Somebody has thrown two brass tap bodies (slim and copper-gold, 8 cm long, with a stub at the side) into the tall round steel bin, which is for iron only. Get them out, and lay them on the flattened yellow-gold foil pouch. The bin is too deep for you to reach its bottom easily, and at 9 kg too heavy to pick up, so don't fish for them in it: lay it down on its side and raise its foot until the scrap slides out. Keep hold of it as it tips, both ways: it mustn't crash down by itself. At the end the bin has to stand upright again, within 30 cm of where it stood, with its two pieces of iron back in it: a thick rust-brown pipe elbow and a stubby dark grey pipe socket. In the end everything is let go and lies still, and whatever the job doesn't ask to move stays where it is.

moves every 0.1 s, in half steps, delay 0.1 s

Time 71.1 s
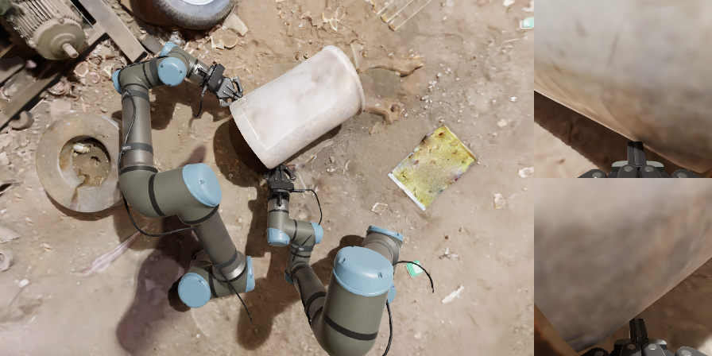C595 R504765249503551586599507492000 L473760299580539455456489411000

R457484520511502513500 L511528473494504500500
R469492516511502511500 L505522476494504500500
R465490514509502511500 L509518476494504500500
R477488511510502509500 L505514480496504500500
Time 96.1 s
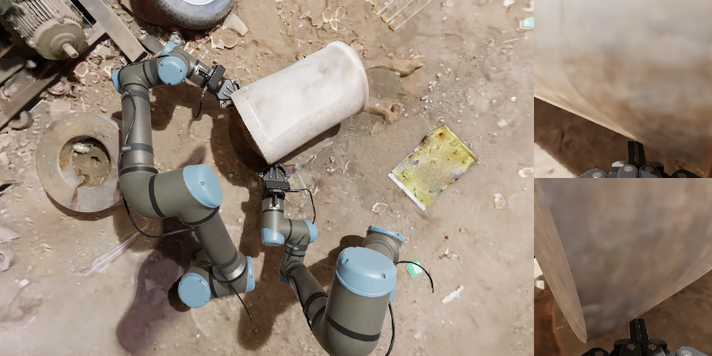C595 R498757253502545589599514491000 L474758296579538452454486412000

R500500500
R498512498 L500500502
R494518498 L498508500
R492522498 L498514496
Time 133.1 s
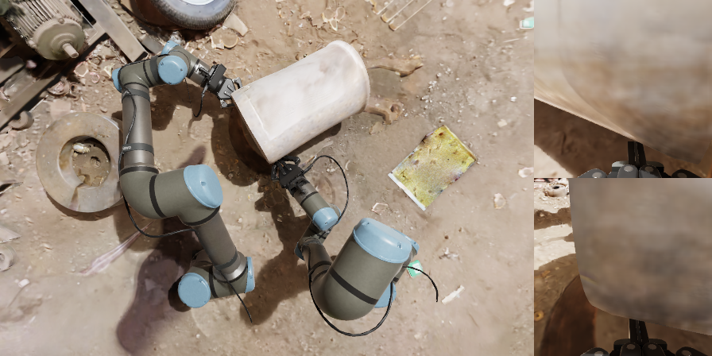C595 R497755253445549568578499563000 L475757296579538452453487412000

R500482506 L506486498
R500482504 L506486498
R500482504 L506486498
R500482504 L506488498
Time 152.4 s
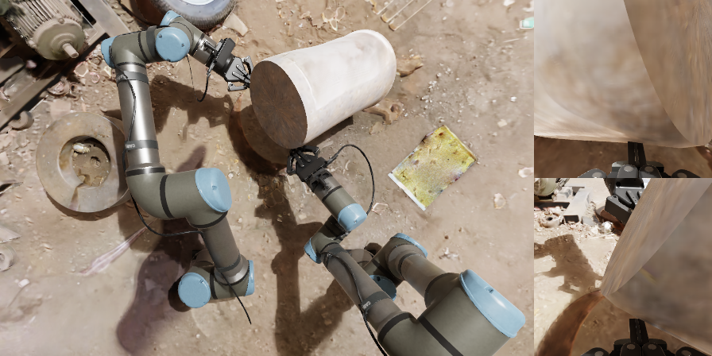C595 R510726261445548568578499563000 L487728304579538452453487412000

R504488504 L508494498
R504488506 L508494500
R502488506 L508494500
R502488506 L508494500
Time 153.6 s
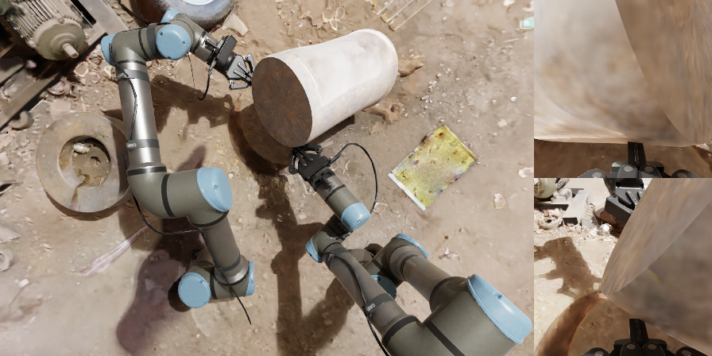C595 R512723262445548568578499563000 L489725305579538452454487412000

R504488504 L508494500
R502490504 L508496500
R504490506 L508496500
R504490504 L508496500
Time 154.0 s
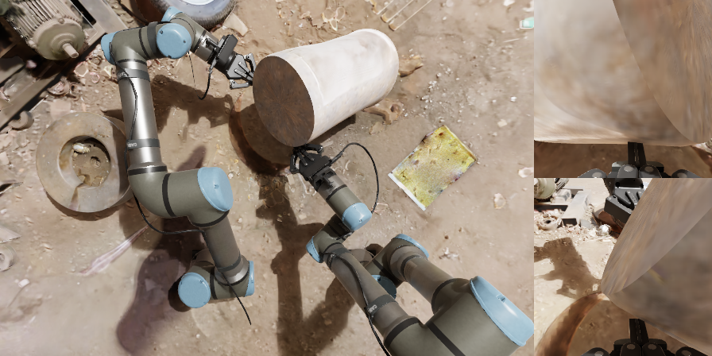C595 R512723262445548568578499563000 L489725305579538452453487412000

R504490506 L510494501
R504490504 L508496500
R504490504 L508496500
R504490504 L508496500
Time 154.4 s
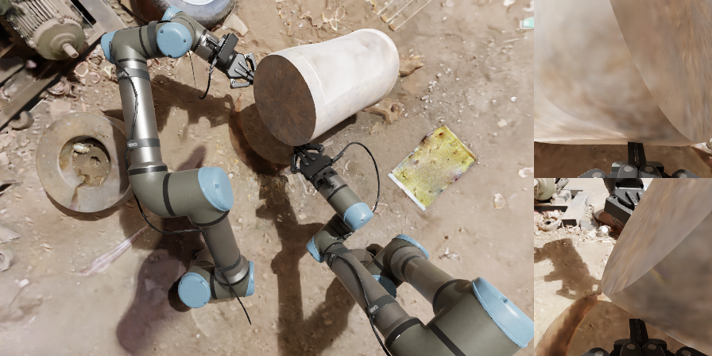C595 R513722262445548569578499563000 L490724306579538452453487412000

R504490504 L508496500
R502490506 L508496500
R504490504 L508496500
R504490506 L510494503
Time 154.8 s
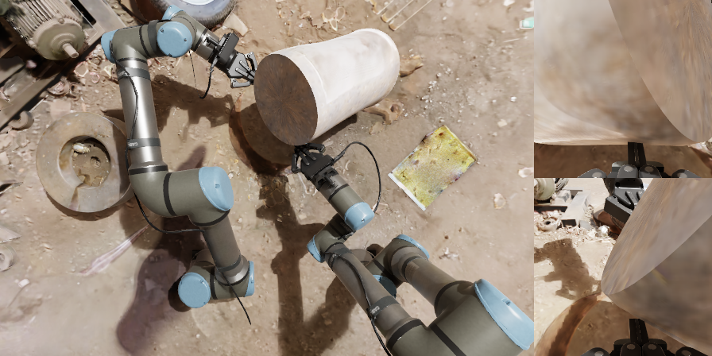C595 R513721263445548568578499563000 L490723306579538452453487412000

R504490504 L510494501
R504490504 L508496500
R504492504 L508496500
R502492504 L508498500
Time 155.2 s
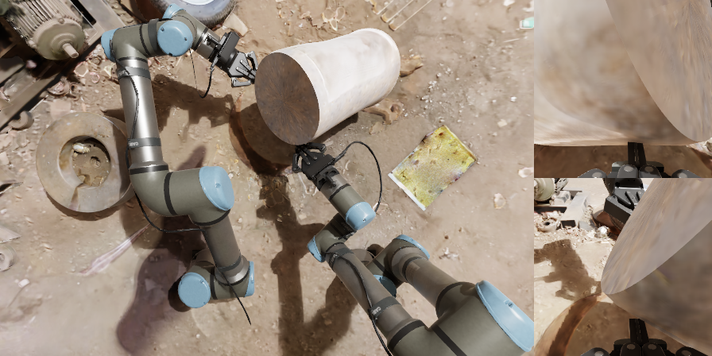C595 R514721263445548569578499563000 L491723306579538452453487412000

R500494504 L506498500
R500494502 L506500498
R500496502 L506500498
R500496502 L506500498
R500494504 L506500500
R500494504 L506500500
R500494504 L506500500
R500496502 L504500498
R500496502 L504500498
R500496502 L504500498
R500496502 L504500498
R500496502 L504500498
R500494502 L506498498
R500494504 L506498498
R502492504 L506496500
R502492504 L508496500
R504490504 L508494500
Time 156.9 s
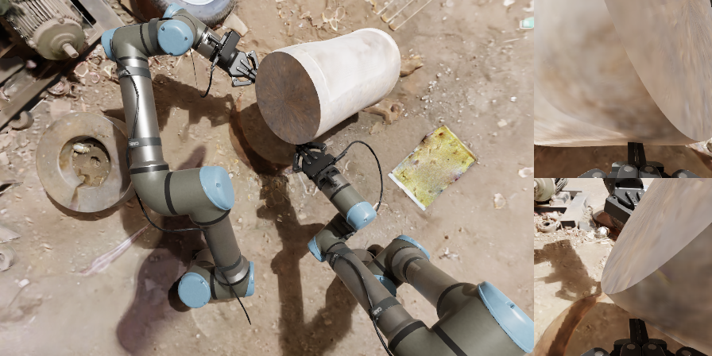C595 R514720263445548569578499563000 L491722307579538452453487412000

R502492504 L506496500
R504490504 L508494500
R502492504 L508496500
R504490504 L508494500
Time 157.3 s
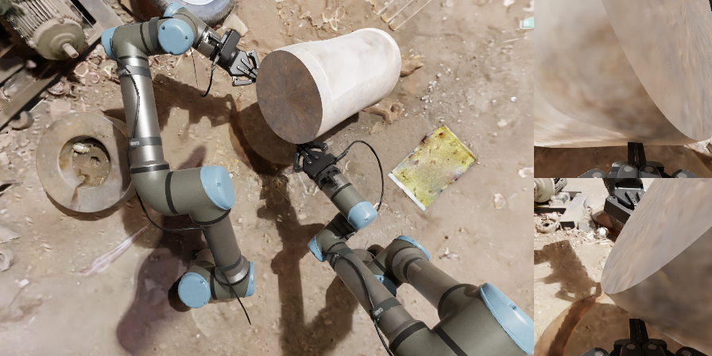C595 R515719264445548569578499563000 L492721307579538452453487412000

R502490504 L508494500
R504490504 L508494500
R502490504 L508494500
R502490506 L508494500
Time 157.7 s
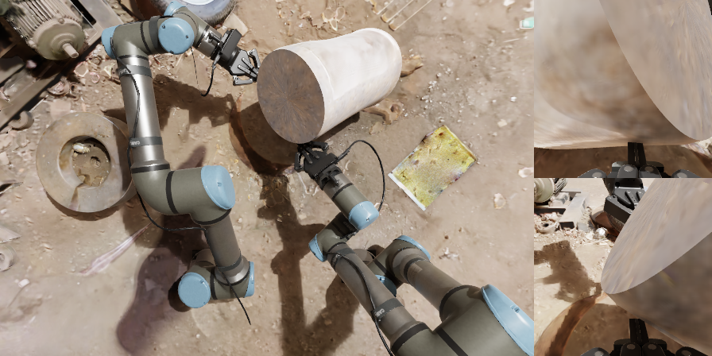C595 R516719264445548569578499563000 L492721307579538452453487412000

R502490506 L508496500
R504490504 L508496498
R504490504 L508496498
R504490504 L508494500
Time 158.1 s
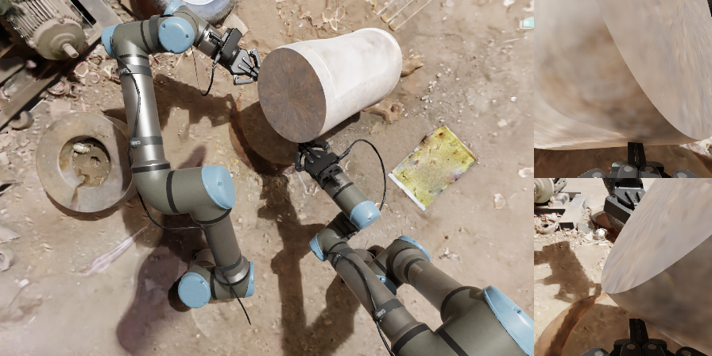C595 R516718264445548569578499563000 L493720307579538452454487412000

R504490504 L510494501
R502492504 L508496500
R502492504 L508496500
R500494504 L506498500
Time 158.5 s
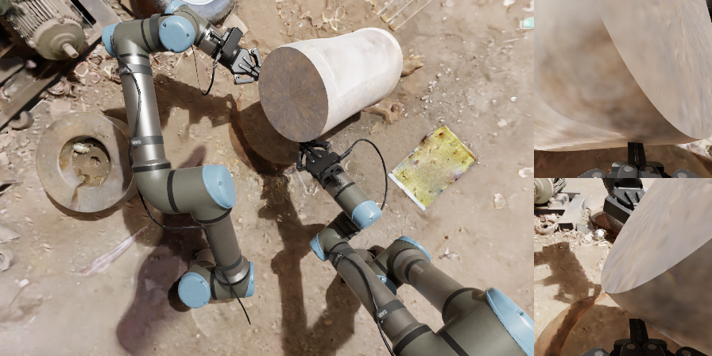C595 R517717265445547569578499563000 L493719308579538452453487412000

R500494502 L506498498
R500496502 L506500498
R500496502 L506500498
R500496502 L504500498
R500496502 L504500498
R500496502 L504500498
R500496502 L506498498
R500496502 L506498498
R500496502 L506498498
R500496502 L504500498
R500496502 L504500498
R500496502 L506498498
R500496502 L506498498
R500496502 L506498498
R498496502 L504500498
R498496502
R496498502 L502502498
R496500502 L500502496
R494500500 L500502496
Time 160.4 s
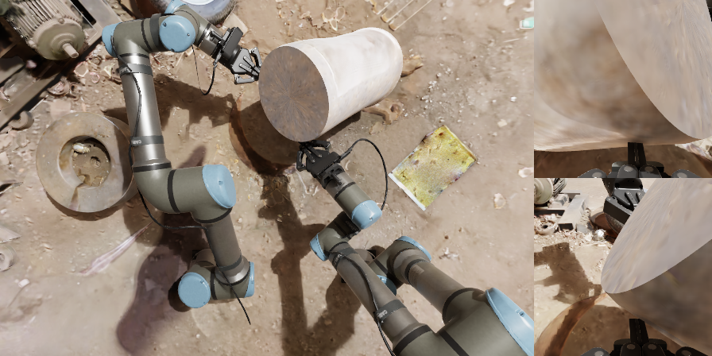C595 R517717265445548569578499563000 L494720308579538452454487412000

R496500500 L500502496
R496500500 L498502496
R494502500 L498502494
R494502500 L498502494
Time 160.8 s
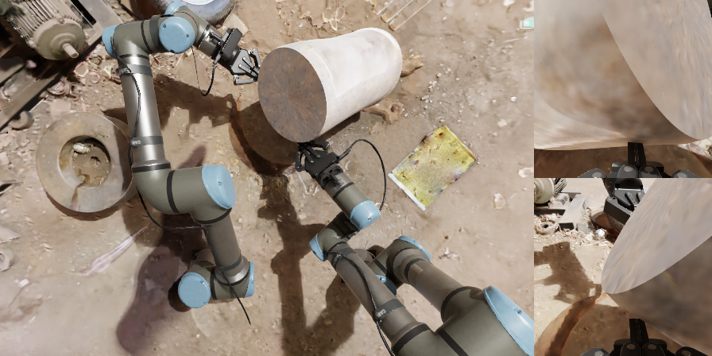C595 R516718264445548569578499563000 L493720307579538452454487412000

R494500500 L498502496
R496500500 L498500496
R494500500 L498500494
R494502500 L496502494
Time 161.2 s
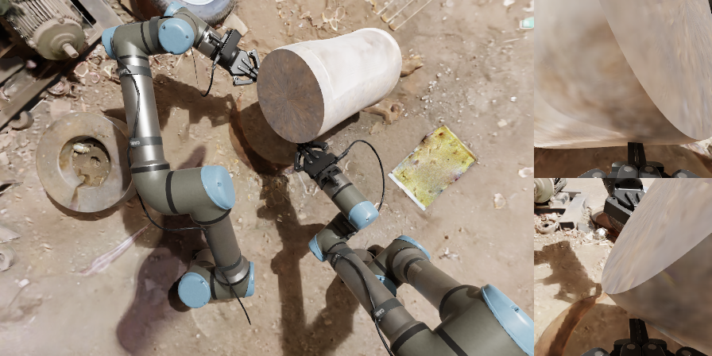C595 R515719264445548569578499563000 L492721307579538452454487412000

R494500500 L496502496
R496500500 L498500496
R496500500 L498500496
R494500500 L498502496
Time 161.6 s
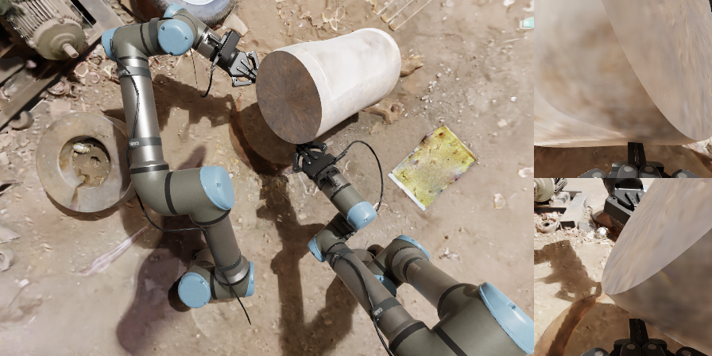C595 R514720263445548569578499563000 L491722306579538452453487412000

R494500500 L496502496
R494500500 L496502496
R494500500 L498502496
R494500500 L498502496
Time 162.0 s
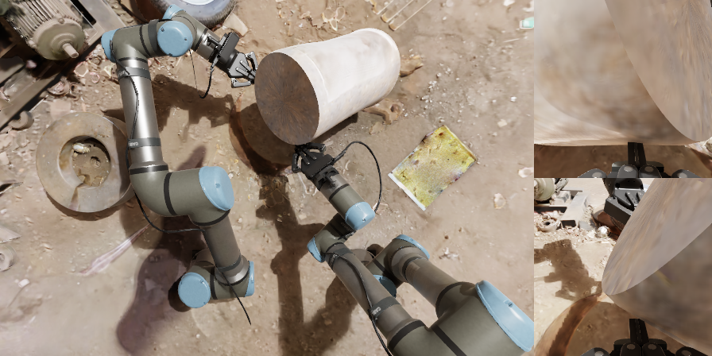C595 R513721263445548568578499563000 L491723306579538452453487412000

R494500500 L498502496
R496500500 L498502496
R496500500 L498502496
R496500500 L498502496
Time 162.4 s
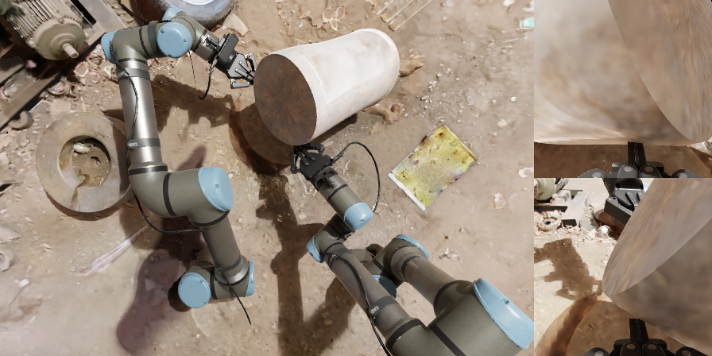C595 R513722263445548568578499563000 L490724306579538452454487412000

R494500500 L498502496
R494500500 L498502496
R494500500 L498502496
R496500500 L498502496
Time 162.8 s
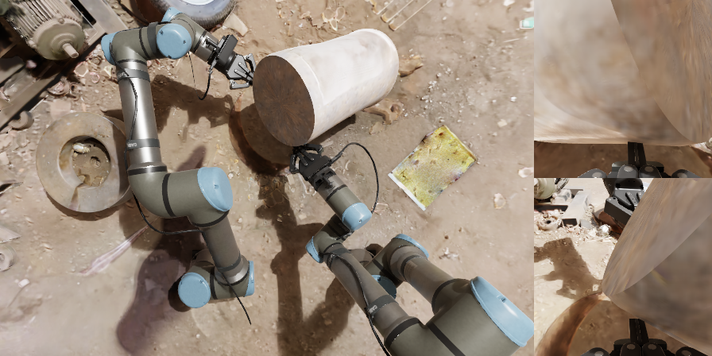C595 R512723262445548569578499563000 L489725305579538452454487412000

R496500500 L498500496
R496500500 L498502496
R494500500 L496502496
R494500500 L496502496
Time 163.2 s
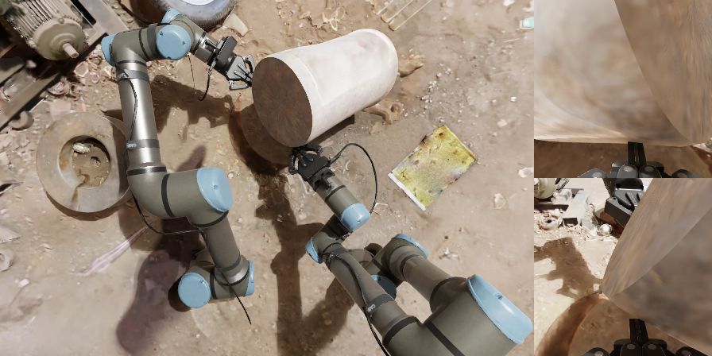C595 R511723262445548568578499563000 L488726305579538452453487412000

R494500502 L498500496
R496500502 L498500496
R496500502 L498500496
R496500500 L498502496
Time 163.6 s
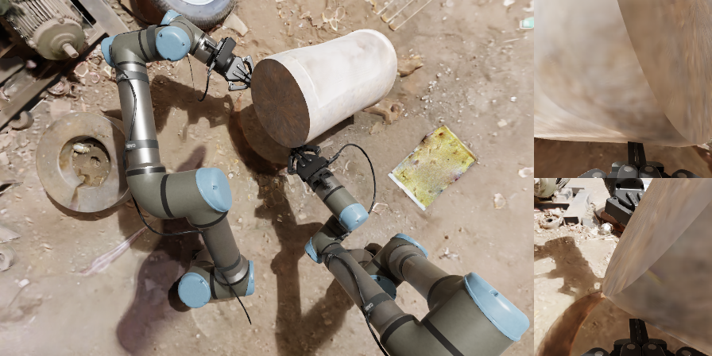C595 R510725261445548568577499563000 L488727304579538452454487412000

R496500500 L498502496
R496500500 L498502496
R496500502 L498500496
R496498502
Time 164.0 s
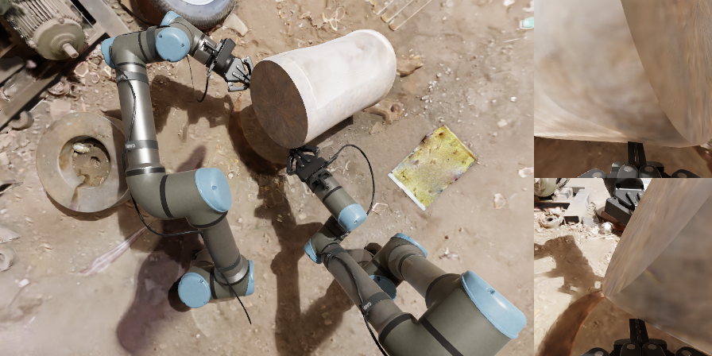C595 R510725261445548568578499563000 L487728304579538452453487412000

R496498502 L498498496
R498498502 L498500496
R498498502
R498496502 L500498496
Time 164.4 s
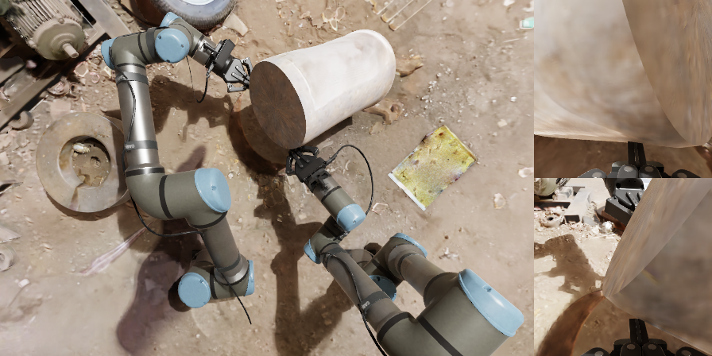C595 R509726261445548568577499563000 L486729304579538452454487412000

R496498502 L500500496
L498500496
R496498502 L498500496
R498498502 L500500496
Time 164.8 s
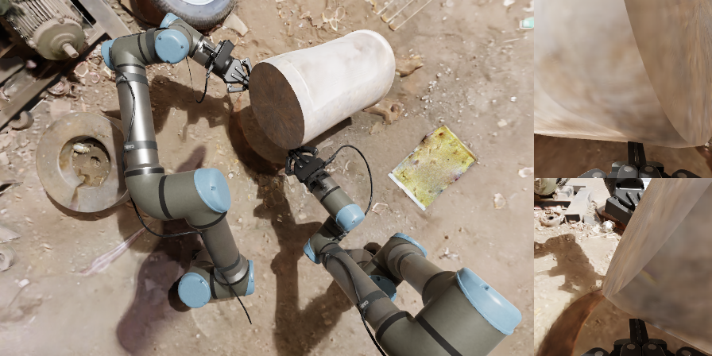C595 R509727260445548568577499563000 L486729304579538452454487412000

hold
R498496502 L500500496
R498498502 L500500496
R496498502 L498500496
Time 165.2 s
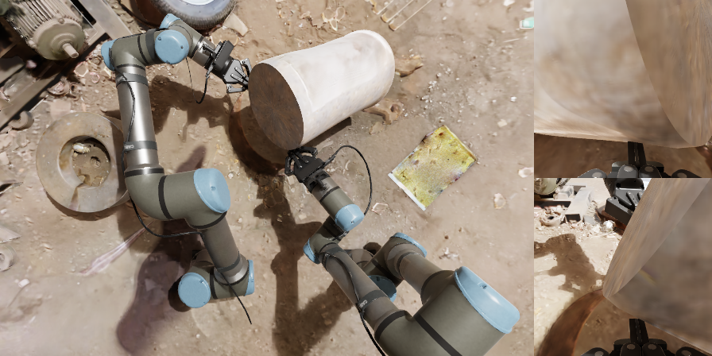C595 R508727260445548568577499563000 L486730303579538452454487412000

R498496502
R500494502 L502496498
R500494502 L502496498
R500494502 L502496498
R500494502 L502496498
R500494504 L502496498
R500494504 L502496498
R500494504 L502496498
R500494502 L502496498
R500494502 L502496498
R500494504 L502496498
R500494504 L502496498
R500494504 L502496498
R500494502 L502496498
R498496502 L500498498
R498496502 L500500498
R496498502 L500500496
R496498502 L498502496
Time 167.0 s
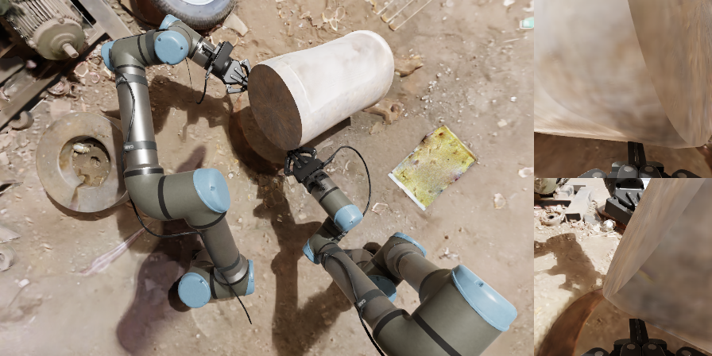C595 R508728260445548568578499563000 L485730303579538452453487412000

R496498502 L498502496
R496498502 L498502496
R496498502 L500502496
R496500502 L498502496
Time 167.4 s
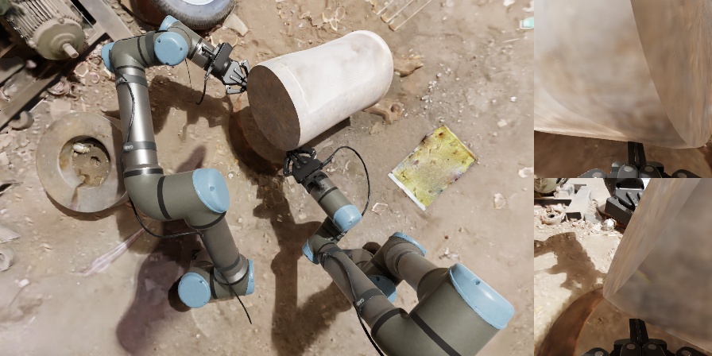C595 R507729260445548568577499563000 L485731303579538452454487412000

R496498502 L500502496
R496500502 L500502496
R496498502 L500502496
R496500502 L498502496
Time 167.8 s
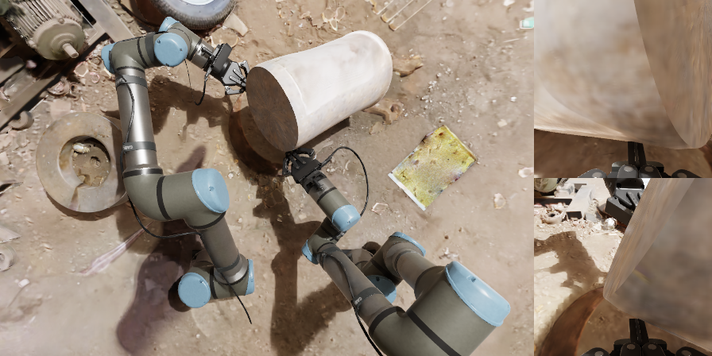C595 R506730259445548568577499563000 L484732302579538452454487412000

R496498502 L498502494
R496498502 L498502494
R496498502 L498502494
R496498502 L500502496
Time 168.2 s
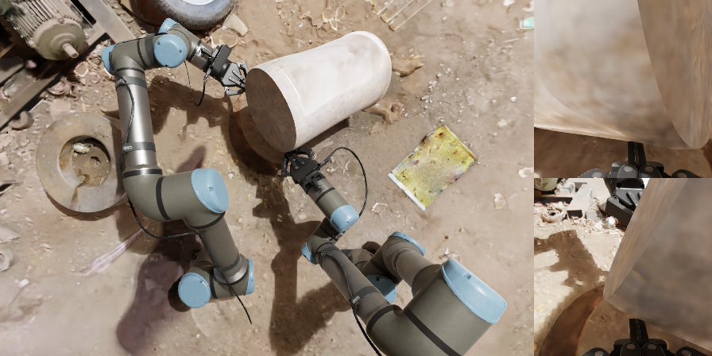C595 R506731259445548568577499563000 L483734302579538452454487412000

R496498502 L500502496
R496498502 L500502496
R496500500 L498502494
R496500502 L498502494
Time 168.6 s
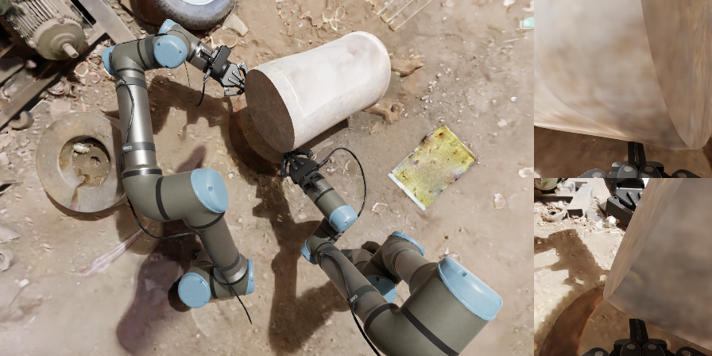C595 R505732258445548568577499563000 L483735302579538452454487412000

R496498502 L498502496
R496498502 L498502496
R496498502 L498502496
R496500502 L498504496
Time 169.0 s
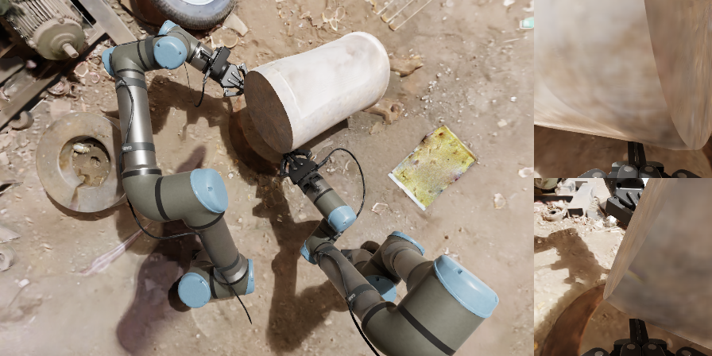C595 R504733258445548568577499563000 L482736301579538452454487412000

R496498502 L500502496
R496498502 L498502496
R496498502 L498502494
R496498502 L498502496
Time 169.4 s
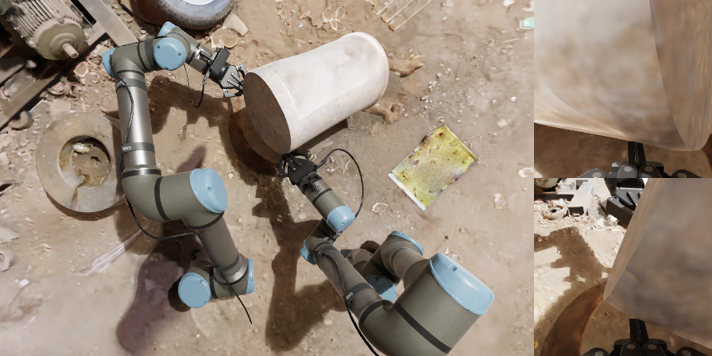C595 R504734258445548568577499563000 L482737301579538452454487412000

R496498502 L498502494
R496498502 L500502496
R496498502 L498502496
R496498502 L498502496
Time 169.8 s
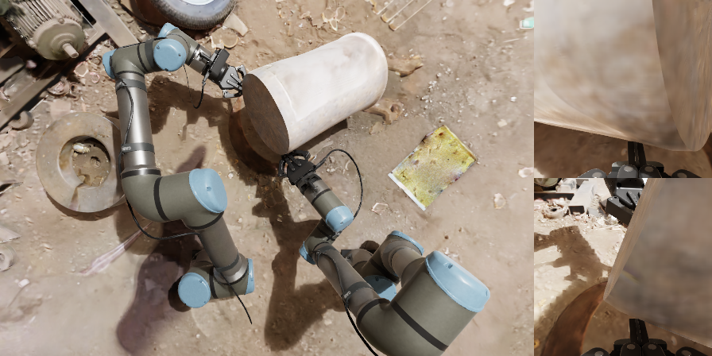C595 R503735258445548568577499563000 L481738301579538452454487412000

R496500502 L498504494
R496500502 L498504494
R496498502 L500502496
R496498502 L500502496
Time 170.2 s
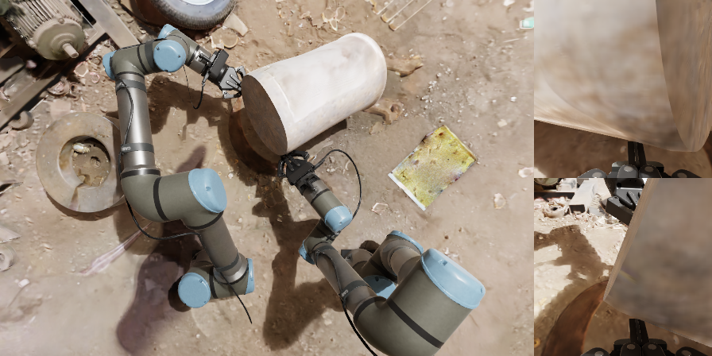C595 R503736257445548568577499563000 L480739301579538452454487412000

R496498502 L500502496
R496500502 L498504494
R496498502 L500502494
R496496502 L500502496
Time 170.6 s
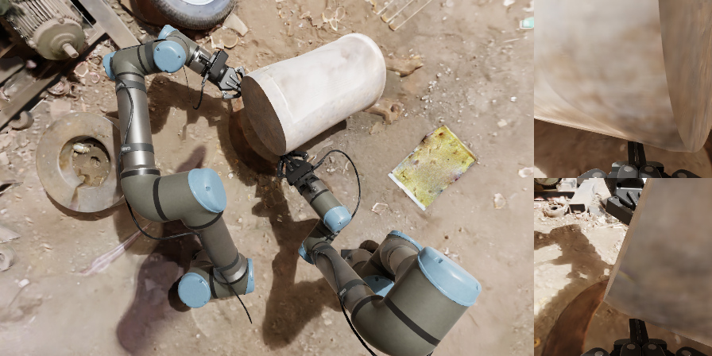C595 R502738257445548568577499563000 L480740300579538452454487412000

R498494502 L500500496
R498496502 L500500496
R498496502 L500500496
R496496504 L500500496
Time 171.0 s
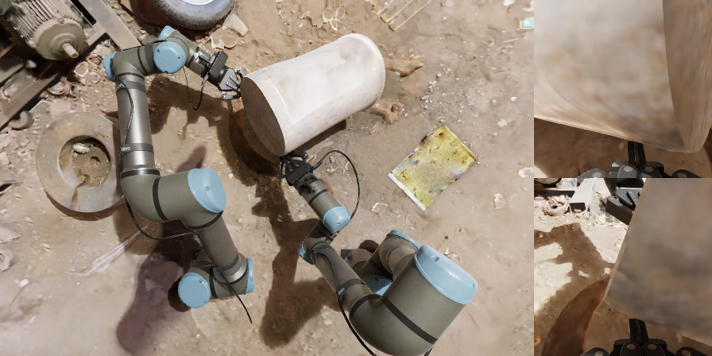C595 R502738257445548568578499563000 L480741300579538452454487412000

R496496502 L500502496
R496496502 L500502496
R496496502 L500500496
R496496502 L500500496
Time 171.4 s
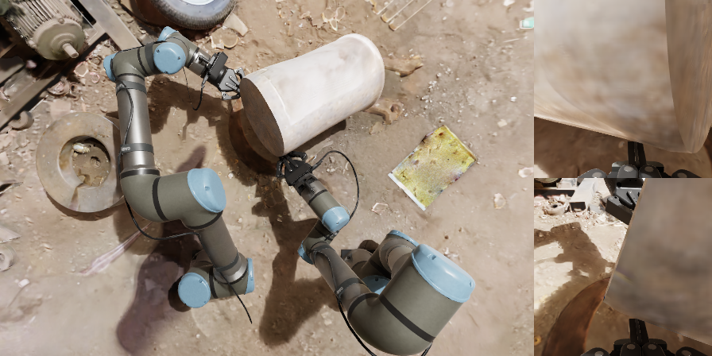C595 R502739257445548568578499563000 L479741300579538452454487412000

R496496502 L500502496
R496496502 L500500496
R496496502 L500502496
R496496502 L500502496
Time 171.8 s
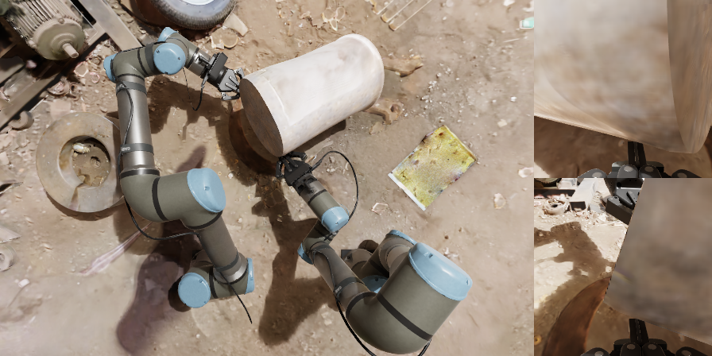C595 R501740256445548568578499563000 L479742300579538452454487412000

R498496502 L500500496
R498494502 L500500496
R498494502 L502498496
R498494502 L502498496
